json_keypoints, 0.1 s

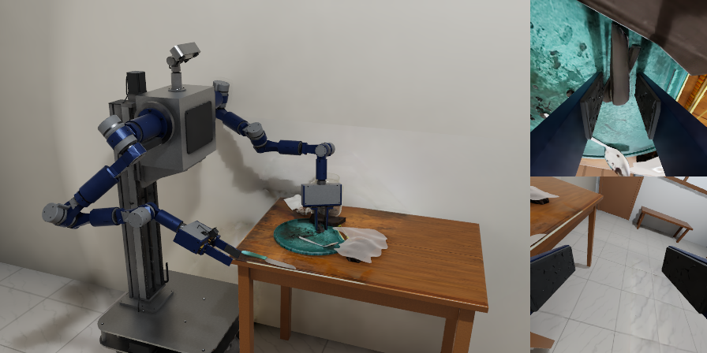R 391 -396 123, 92 1 -38, 12 -96 26, 86. L 553 109 23, 8 -19 -98, 89 46 -1, 30. Camera 947 -1614 875, -32 88 -34, 94 34 0
{"right": {"points": [280.0, -397.8, 168.5, 384.3, -345.4, 108.6, 397.4, -446.9, 136.5]}, "left": {"points": [542.9, 131.2, 140.2, 575.0, 120.0, 22.4, 530.3, 97.1, 23.2]}}

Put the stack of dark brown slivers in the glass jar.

{"right": {"points": [280.0, -397.8, 168.4, 384.3, -345.5, 108.4, 397.4, -446.9, 136.6]}, "left": {"points": [543.5, 130.0, 146.6, 574.6, 118.5, 28.8, 531.4, 96.3, 29.5]}}
